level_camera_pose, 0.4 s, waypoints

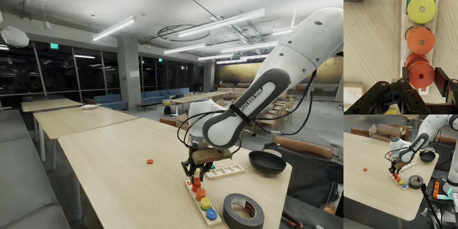R 103 419 507, 0 100 0, -96 0 -29, 36. Camera 488, 0 25 97, 100 1 0
R526605377500600500404500471036

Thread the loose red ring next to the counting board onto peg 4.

R526606377500600500404500472000
